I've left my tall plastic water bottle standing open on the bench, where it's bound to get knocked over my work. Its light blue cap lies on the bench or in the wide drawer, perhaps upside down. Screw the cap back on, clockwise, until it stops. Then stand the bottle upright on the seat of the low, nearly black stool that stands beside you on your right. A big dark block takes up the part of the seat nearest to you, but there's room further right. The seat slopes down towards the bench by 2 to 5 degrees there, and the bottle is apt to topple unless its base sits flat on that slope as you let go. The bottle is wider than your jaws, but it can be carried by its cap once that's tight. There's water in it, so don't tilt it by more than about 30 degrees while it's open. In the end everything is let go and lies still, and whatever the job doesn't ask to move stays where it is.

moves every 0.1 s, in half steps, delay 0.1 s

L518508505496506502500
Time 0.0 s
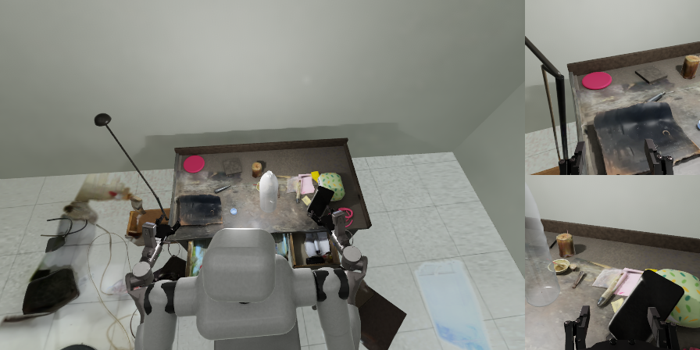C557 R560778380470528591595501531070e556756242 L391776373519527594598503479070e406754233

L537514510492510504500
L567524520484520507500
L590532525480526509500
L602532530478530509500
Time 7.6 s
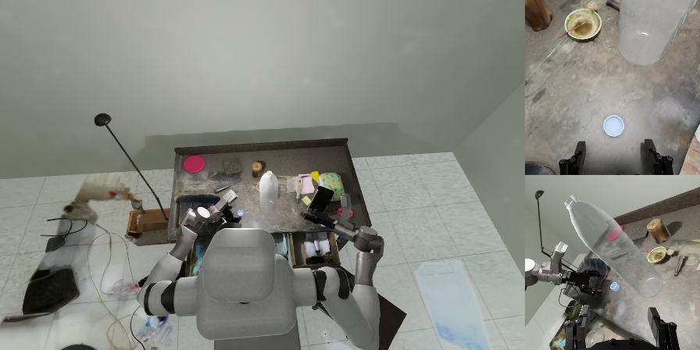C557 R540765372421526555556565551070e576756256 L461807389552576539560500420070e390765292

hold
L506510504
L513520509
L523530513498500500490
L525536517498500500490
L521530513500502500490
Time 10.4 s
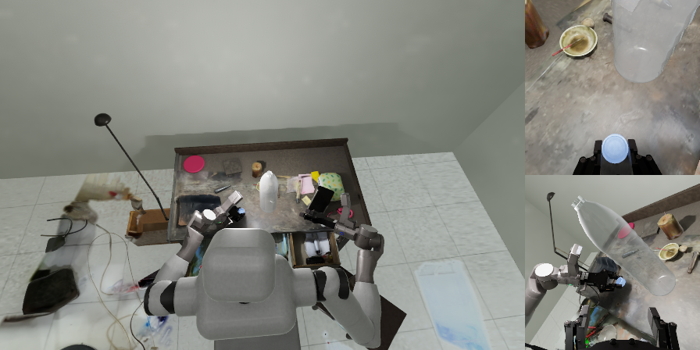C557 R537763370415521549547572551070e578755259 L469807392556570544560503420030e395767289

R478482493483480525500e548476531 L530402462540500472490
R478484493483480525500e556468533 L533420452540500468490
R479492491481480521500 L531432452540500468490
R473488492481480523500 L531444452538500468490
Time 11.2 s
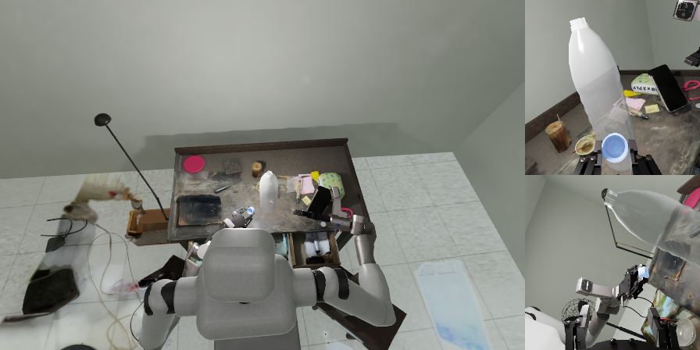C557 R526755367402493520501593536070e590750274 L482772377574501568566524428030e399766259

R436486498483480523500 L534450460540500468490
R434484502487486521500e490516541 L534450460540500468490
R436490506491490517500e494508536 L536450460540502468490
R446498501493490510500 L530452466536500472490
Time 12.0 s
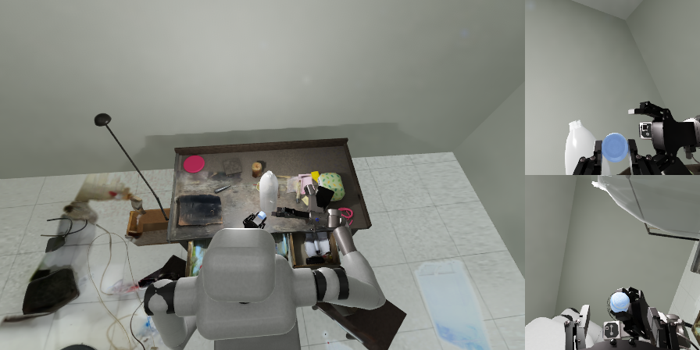C557 R505752367404474506475595520070e587755287 L494751362563441551576531443030e416771260

R496506498 L502498502e485504515
hold
hold
hold
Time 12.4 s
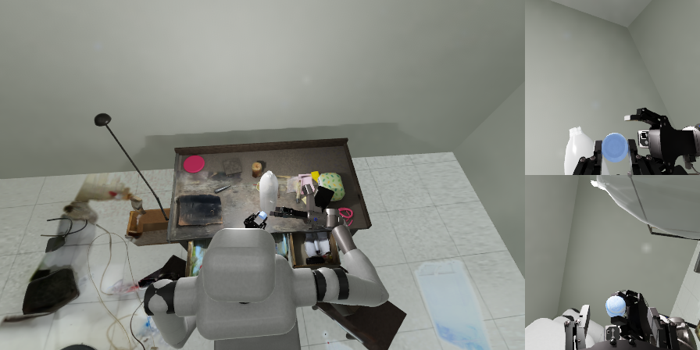C557 R504752367404474505475595519070e589753288 L495750362561439550577530443030e416771262

hold
R490498497
R480494495
R467486488500500502492e510490503
R457484486500500502492e512488505
R463492482500496500492
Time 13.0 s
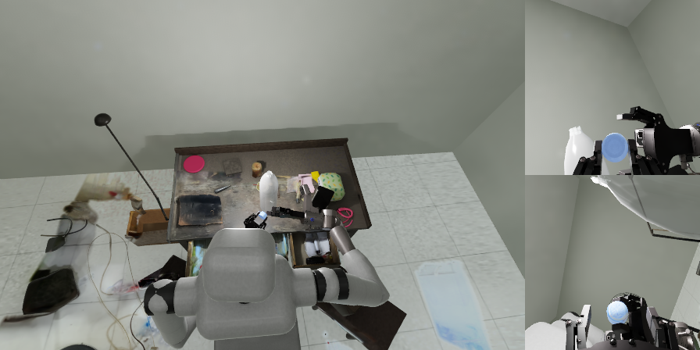C557 R499751366404474506475595519066e589752288 L495750362561439550577531443030e416771262

R473492486
R481494491500500500495
R483494491e514486505
R487496491e518482507
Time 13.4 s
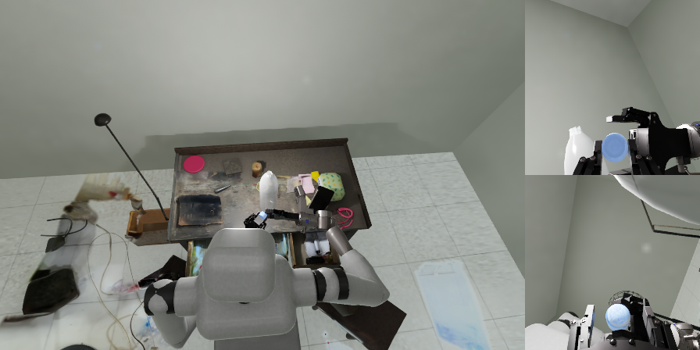C557 R494750364404474505475595519058e590752289 L495750362561439550577531443030e416771262

R491500490
R496496496
R498496498
R498498498500500500460
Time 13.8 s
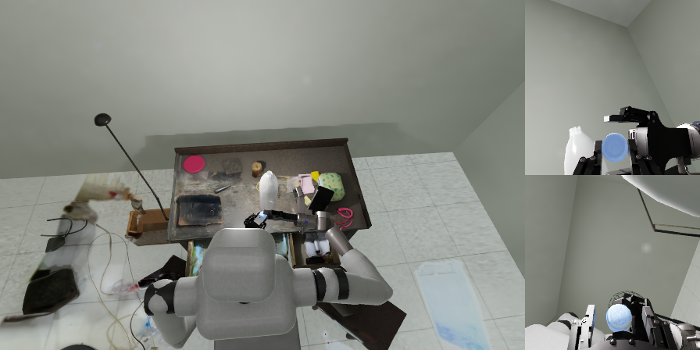C557 R493750363404474505475595519057e592750289 L495750362561439550577531443030e416771262

R498498498500500500460
R500498498500500502470
R500498500500500502484
R500498500500500502484
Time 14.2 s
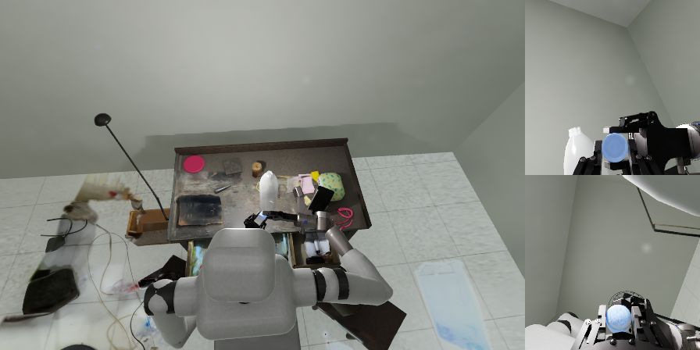C557 R493750363404474505476595519030e592750289 L495750362562439550576531443030e416771262

R500498500500500500484
hold
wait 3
L500502500500500500534
L500502500500500500534
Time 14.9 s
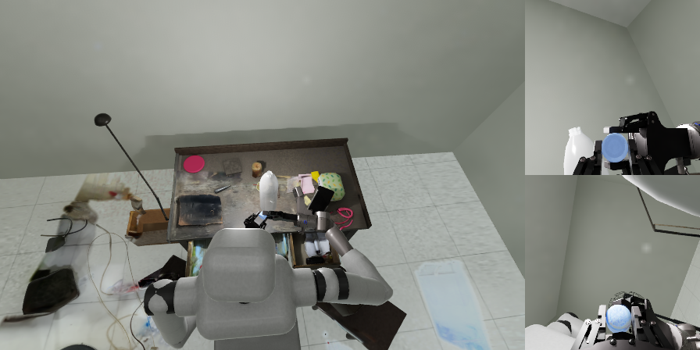C557 R493749363404474505475595519030e592750289 L495750362562439550576531443033e416771262

L500500500500500500526
L498496500502500500508
hold
hold
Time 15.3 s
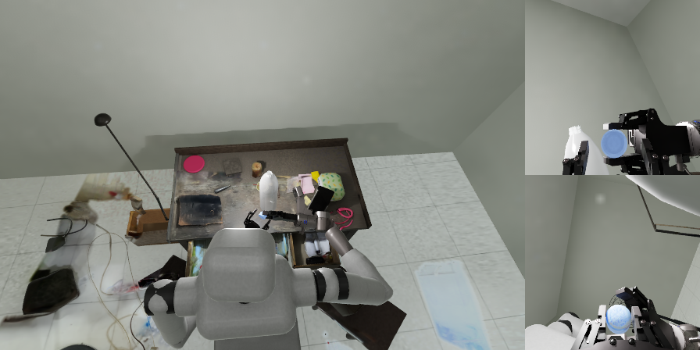C557 R493749363404474505475595519030e592750289 L495750362562439550576531443063e416771262

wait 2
L498502494
L493506490
R504496508502500500490 L485512485
R511492515504498498490 L481514481e466494496
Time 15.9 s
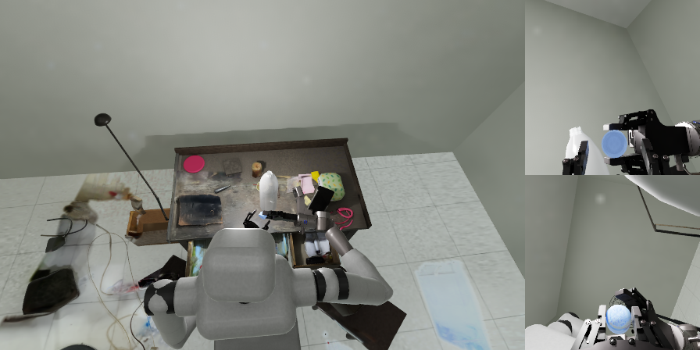C557 R493749363404474505475595519030e592749290 L494751361562439549576531443063e415771262

R524482529518498491490e516476537 L473516482496500500506e452490495
R532478538529498486490e523466547 L473516480494504502506
R536478538539496480490 L466504504484506509505
R534482536543496476490 L466492528477510513500
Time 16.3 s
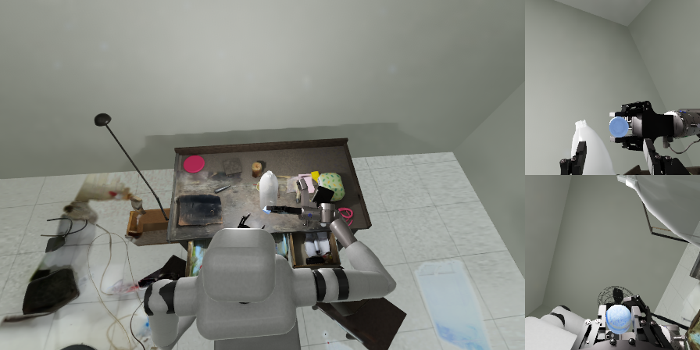C557 R498747368402481500482593532030e595745296 L487754359562442552576529442069e406769261

R534480536545496473490 L470476538477512513500
R534480534545496473490 L476472543477512515500
R534478534545496475490 L478470543477512515500
R534480534545496475490 L475470546479512515500
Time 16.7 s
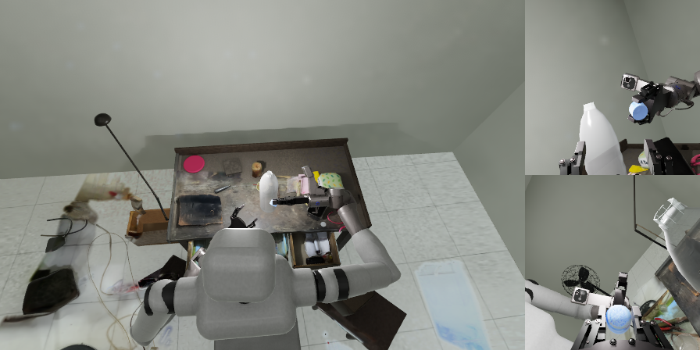C557 R504745374400499494496583556030e598740302 L482751367570457557569524432070e390764264

R534480534545496475490 L475470548479512513500
R534478532545496475490 L475470550477510515500
R530478534545494475490 L481472547477510515500
R528478536545492475490 L485472547479510515500
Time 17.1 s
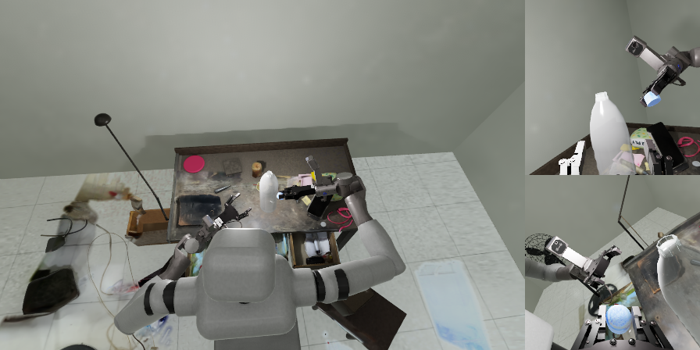C557 R512742381403523494508557582030e600732308 L476747378579478557561515422070e377757273

R521472543545490477490e502464536 L493476545479510513500
R517470545543488479490e498462542 L499478544479510513500
R503466554543482479490 L514486535483510513500
R491460561541478482490 L524490529485508511500
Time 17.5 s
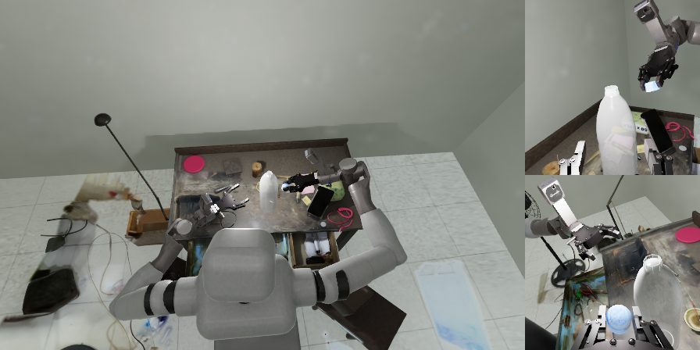C557 R516738390409541496508527596030e600724316 L475744387585496553553507416070e373754284

R475456560535476486490 L531496520484506507500
R475458558529476486490 L531496516488506507500
R478466543522480491490 L525498513490506505500
R488474535516488491490 L521498509492504502500
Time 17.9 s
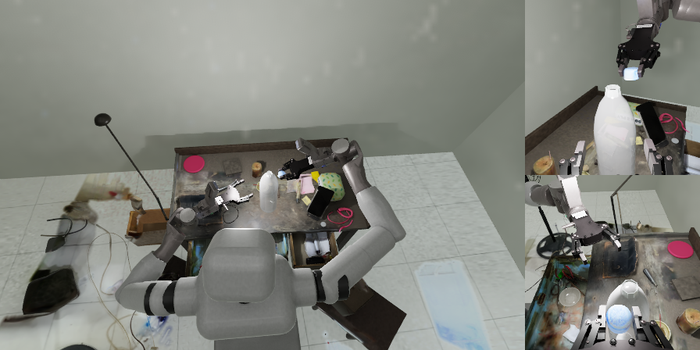C557 R512732401414550492493505600030e596710329 L480743391587507549549501413070e375755292

R495484518508494494490 L512500505
R496492504 L506500502
hold
hold
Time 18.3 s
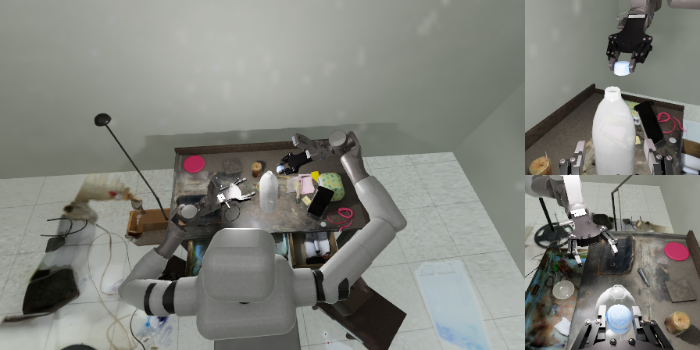C557 R511729404416553491490500599030e594701334 L482743392587509548549500413070e377755296

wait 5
L508500504
L517502509
L531502518
L542504526
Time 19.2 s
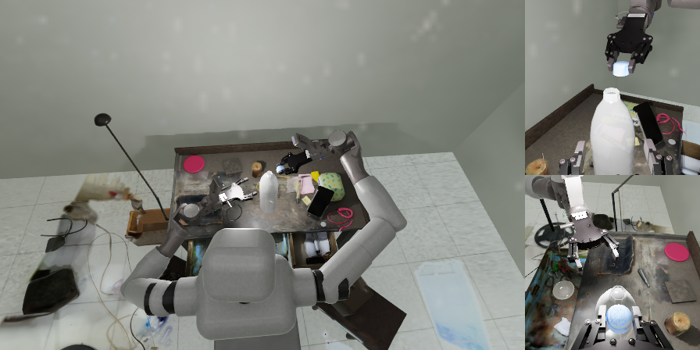C557 R511729404416553491489500599030e593701334 L485744393587509548548499412070e379756298

L548502527
L548504527
L548504527
L548504529
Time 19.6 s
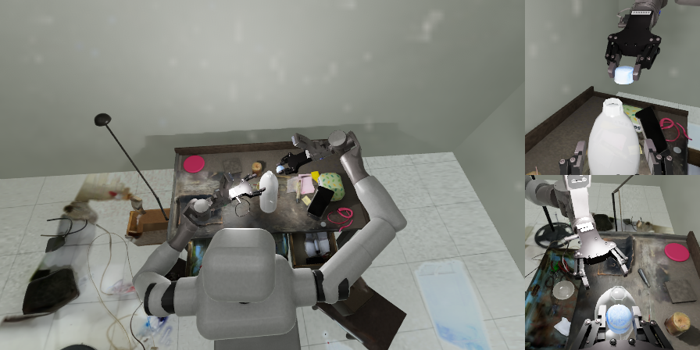C557 R511729404416553491489500599030e593701334 L494745399587509548548499412070e386759305

L542502526
L535502522
L525502517
L519502513
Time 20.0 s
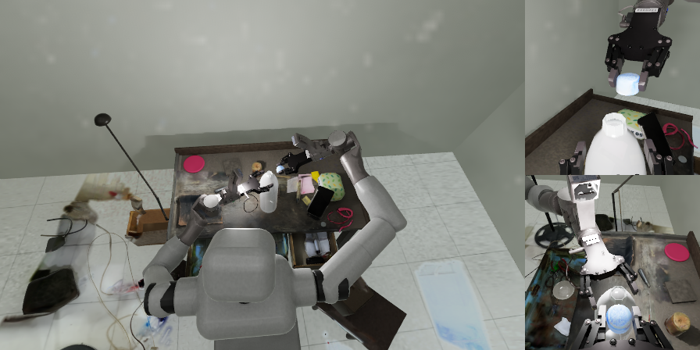C557 R511729404416553491489500599030e593701334 L502745403587509548548499412070e393760310

L508502508
hold
L500500502500500500460
L500498500500500500460
